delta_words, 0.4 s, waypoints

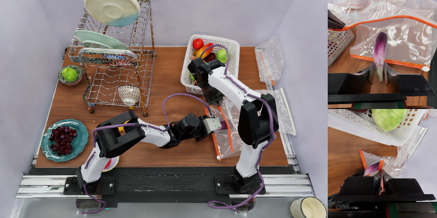R 246 822 495, 44 87 22, 86 -48 16, 1. L 208 907 408, 84 39 37, 33 16 -93, 26. Camera 954, 1 87 49, 100 -1 0

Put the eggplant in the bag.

R left 2 down 7 away 1 tipnear 1 close 1 L right 13 down 5 away 3 tipnear 1 close 26
